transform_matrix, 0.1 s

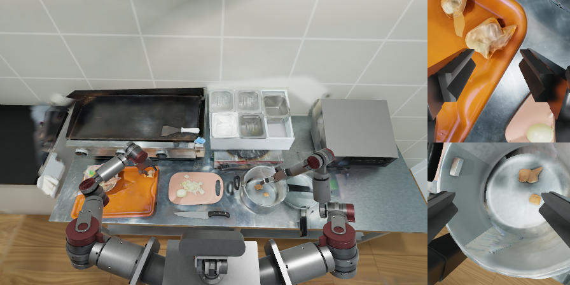R 415 -295 218, 12 38 -92, 33 -89 -32, 80. L 531 399 77, 11 -7 -99, 52 -84 12, 48. Camera -109 -4 1399, 55 1 -83, 3 -100 1
right matrix: 0.935 0.334 0.122 0.415 0.267 -0.887 0.377 -0.295 0.234 -0.320 -0.918 0.218; gripper: 0.080
left matrix: 0.846 0.521 0.111 0.531 0.530 -0.845 -0.073 0.399 0.056 0.121 -0.991 0.077; gripper: 0.048

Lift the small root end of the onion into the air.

right matrix: 0.934 0.335 0.122 0.415 0.269 -0.886 0.377 -0.295 0.234 -0.320 -0.918 0.218; gripper: 0.081
left matrix: 0.864 0.472 0.174 0.545 0.466 -0.881 0.078 0.459 0.190 0.013 -0.982 0.068
